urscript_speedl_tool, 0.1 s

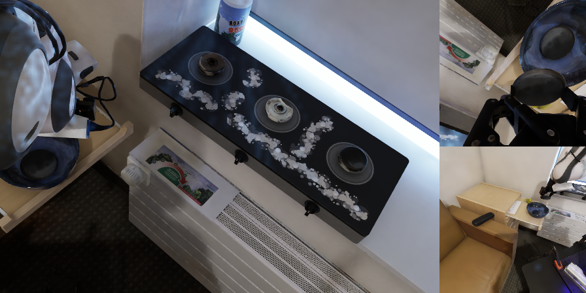R -197 786 563, 0 97 23, -100 0 -1, 77. Camera 885, 15 82 56, 98 -18 0

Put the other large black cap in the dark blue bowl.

speedl(in_tool([0.067, 0.099, 0.036, -0.02, 0.01, -0.08]), a=5)
rq_move(151)
